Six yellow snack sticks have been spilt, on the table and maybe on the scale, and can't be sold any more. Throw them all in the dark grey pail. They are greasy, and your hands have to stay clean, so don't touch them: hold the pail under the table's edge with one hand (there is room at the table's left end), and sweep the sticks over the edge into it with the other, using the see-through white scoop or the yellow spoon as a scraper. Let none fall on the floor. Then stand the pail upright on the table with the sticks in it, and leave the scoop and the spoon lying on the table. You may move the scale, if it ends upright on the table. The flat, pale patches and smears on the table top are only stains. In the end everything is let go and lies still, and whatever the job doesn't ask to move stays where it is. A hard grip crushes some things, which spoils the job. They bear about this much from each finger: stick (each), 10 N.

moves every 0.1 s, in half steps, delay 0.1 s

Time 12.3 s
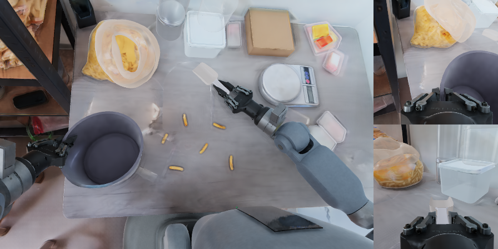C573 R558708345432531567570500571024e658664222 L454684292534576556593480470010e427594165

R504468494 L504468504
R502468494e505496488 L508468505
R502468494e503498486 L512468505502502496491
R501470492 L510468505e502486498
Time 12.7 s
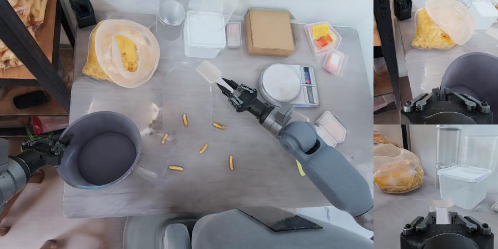C573 R559702344432531567570500571024e660662221 L454679292534576555593480471010e428594164

R503470492 L508466503500502496492e502484500
R504468494 L510466503
R502474496 L510470503502502496491
R500486498 L510482503
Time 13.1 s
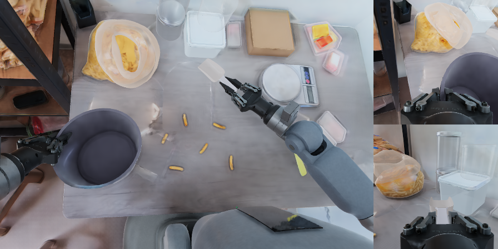C573 R560696343432531567570500571024e662661219 L454674292535576555593478471010e428592164

R500496498 L510488503
L510490505
L510490505
L508490505
L508490505
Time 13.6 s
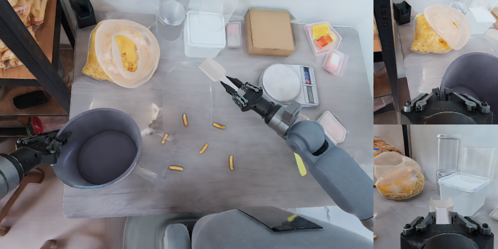C573 R560695343432530567570500571024e663660219 L454673292535576555593478471010e428592163

L506494502
L506496502
L504498502
hold
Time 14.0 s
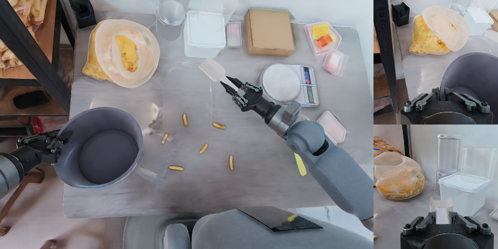C573 R560695343432530567570500571024e663660219 L455673293536575555593477470010e429592163

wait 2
L476500496498490500491
L452500492498482498492
L429502488500474500492
L423506486500470500492
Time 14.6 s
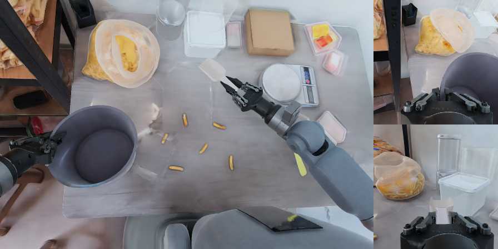C573 R560695343432530567570500571024e663660219 L449672292532575558595476478010e430592161

L435506487498476500492e517482483
L437504487498476500492e513480487
L427504484498472500492
L433504485498474500492
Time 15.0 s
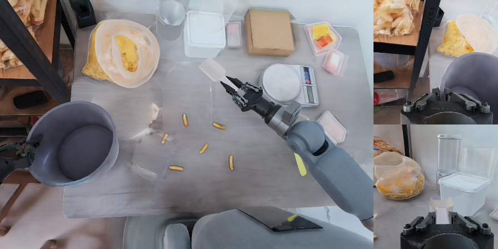C573 R560695343432530567570500571024e663660219 L436672290522575563597476496010e434590157

L437506485498476500492
L431506485498472500492e513490489
L439506485498476500492e511484493
L439504483498476502492
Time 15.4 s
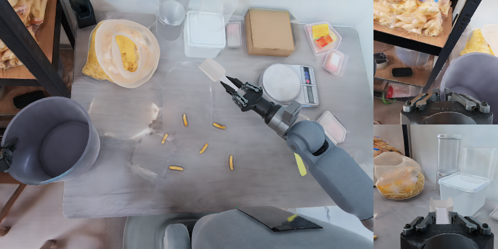C573 R560695343432530567570500571024e663660219 L421673287509575565596475516010e437590154

L431502483498470500492
L441502485500476500492
L443504484498476500492
L433506483498470500492e504494498
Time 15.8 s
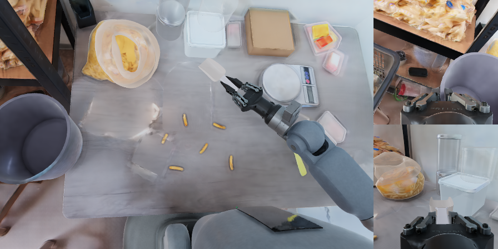C573 R560695343432530567570500571024e663660219 L411673285499576565592475531010e438589153

L447504486498478502492e502490500
L451518482498476500492
L445534482500468500492
L461528485498478500492
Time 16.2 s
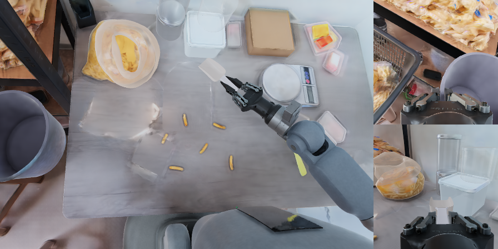C573 R560695343432530567570500571024e663660219 L400675282486576564584475548010e439589152

L489540489498486500492
L495560490500484500492
L499576484498484498492
L503574490498486500492
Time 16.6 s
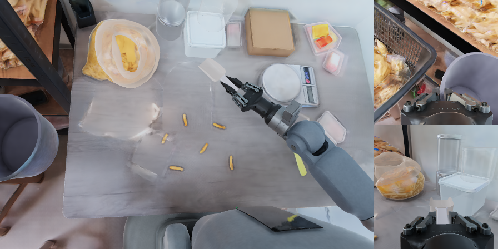C573 R560695343432530567570500571024e663660219 L396685279478576561577475559010e437593153

L503574490498488500492e489542507
L505576490498490500492e491544507
L500544494
L500544496
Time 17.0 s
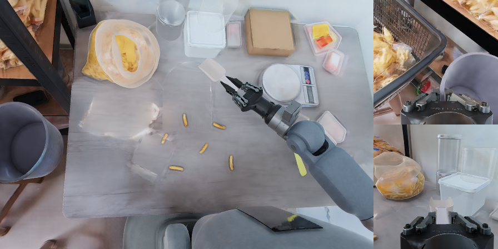C573 R560695343432530567570500571024e663660219 L397699278473576559572475565010e435599156

L496560500
L500578496
L498546496
L498546496
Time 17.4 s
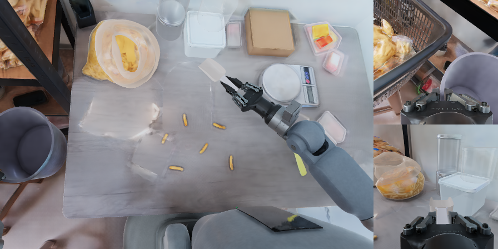C573 R560695343432530567570500571024e663660219 L397710278473576559571475565010e431602160

L498560500
L500578494
L496548494e493526511
L496546496e495528512
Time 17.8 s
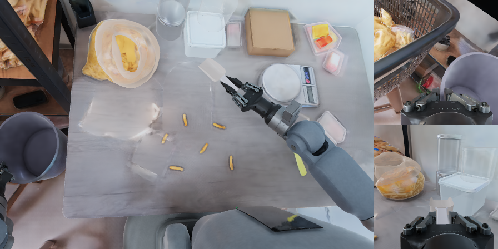C573 R560695343432530567570500571024e663660219 L397722278473576559571475565010e427606165

L496560500
L498576496
L496546496
L516540497
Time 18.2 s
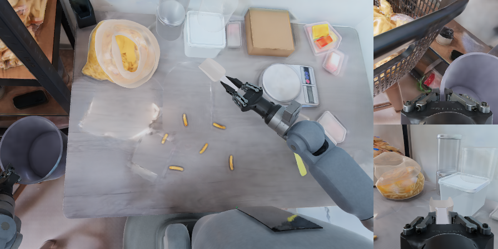C573 R560695343432530567570500571024e663660219 L397733278473576559571475566010e425612169

L534544503
L530536498
L528512498e509516493
L532500500e511512489
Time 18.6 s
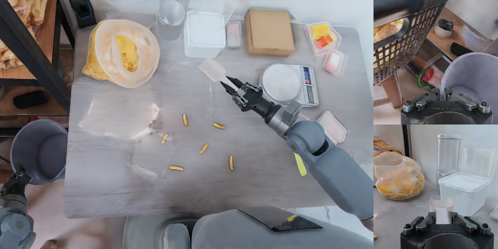C573 R560695343432530567570500571024e663660219 L402740278473576558571475566010e425616171

L542500501
L534500503
L528500502
L524500500
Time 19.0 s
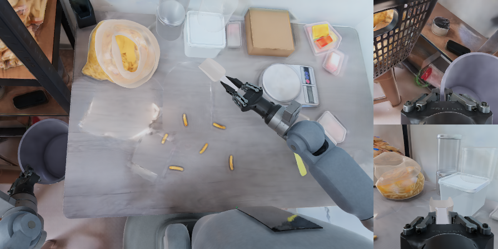C573 R560695343432530567570500571024e663660219 L408740278473576558571475566010e426618170

L518500499
L514500499
L512500499
L514500501
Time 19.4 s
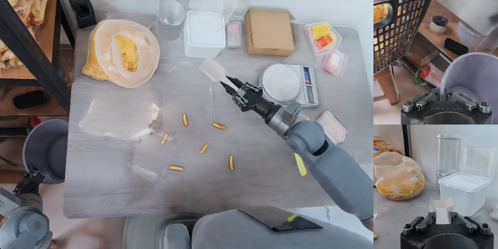C573 R560695343432530567570500571024e663660219 L411740278473576558571475566010e426618170

L514500501
L512500499
L508500499
L504500498
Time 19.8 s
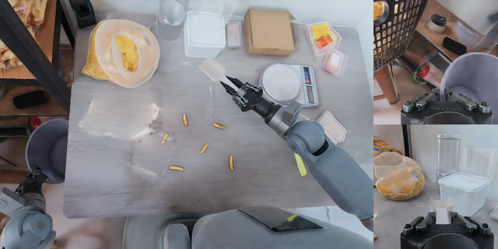C573 R560695343432530567570500571024e663660219 L413739279473576559571475566010e426618170

hold
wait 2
R506502498e504496498
R525506492498500496490e517484491
R548514480499500492490e533464483
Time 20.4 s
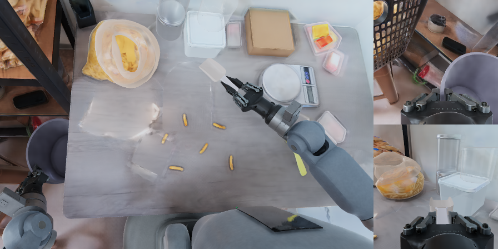C573 R561696343432531567570500571024e664659219 L413739278473576559571475565010e426619170

R569516469499500488490e550442476
R583518460497500486490e560422475
R590510455497496484490e566402479
R588506447498492480490e567384485
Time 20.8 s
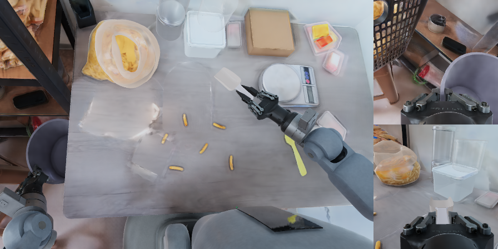C573 R576699336435538566570495572024e674646215 L413739278473576558571475565010e426618170

R579498440496488480490e563370495
R563492435496484480490e556358508
R547488433494480479490e544348528
R528486430491476481490e529348544
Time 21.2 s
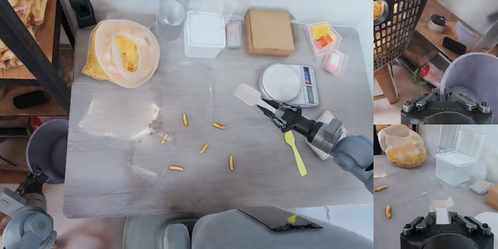C573 R592698324436549559561487578024e686619215 L413739278473576558571475565010e426618170

R504484428491472483490e513352561
R484488423489470485490e498362576
R472486424489470487490e483370589
R453496414485466491490e470388602
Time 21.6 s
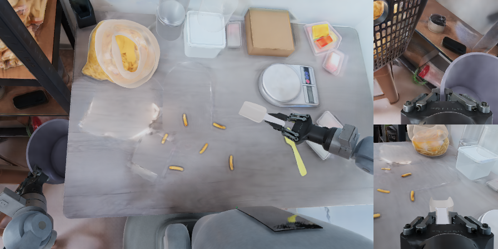C573 R593695311433560543544486589024e688590228 L413739278473576558571475565010e426618170

R447500412483468493490e462410597
R450502420484472495490e457430591
R452500426486474499490e458448581
R459502435488478499490e461464567
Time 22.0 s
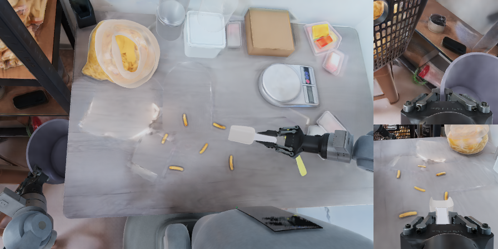C573 R583694294429567521523494597024e681571247 L413739278473576558571475565010e426618170

R470502449490484499490e470476550
R480500468494492500490e482486529
R493500487e493496511
R496500496
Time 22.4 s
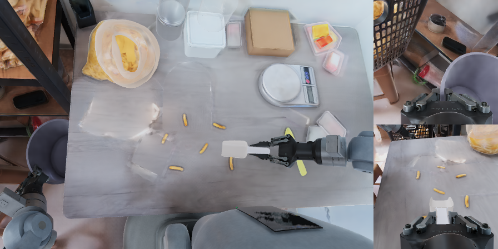C573 R578694286428568511514500599024e675566256 L413739278473576558571475565010e426618170

hold
hold
hold
R494510500
R488520499
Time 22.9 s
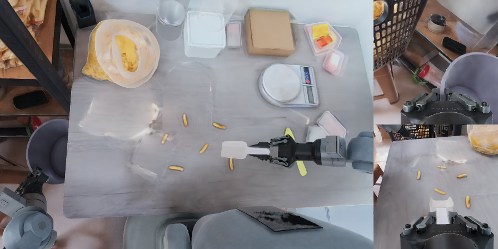C573 R577695285428568510514500599024e675567257 L413739278473576558571475565010e426618170

R488526497
R494518498
R490512501
R482512505
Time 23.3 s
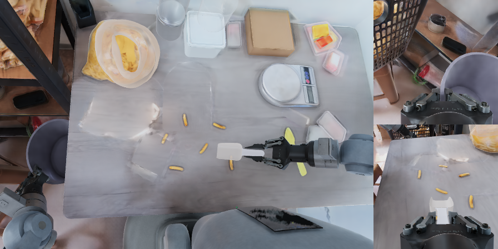C573 R575698285428568510514500599024e675571260 L413739278473576558571475565010e426618170

R476514504
R480514502498502500490
R478508504
R475504506
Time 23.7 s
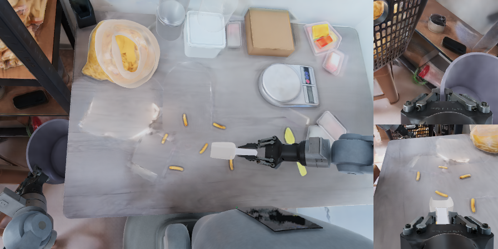C573 R570700286428568511515500599024e673573265 L413739278473576558571475565010e426618170

R473502506500502500490
R474502504
R472502502
R476500504
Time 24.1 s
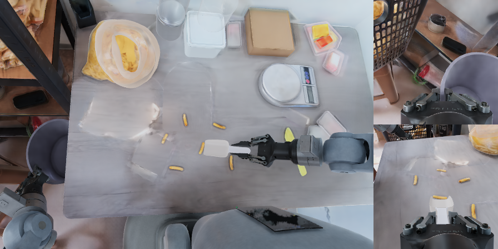C573 R565701287428568512516500599024e671575270 L413739278473576558571475565010e426618170

R476500504500502500490
R473500506
R472500504
R471500506
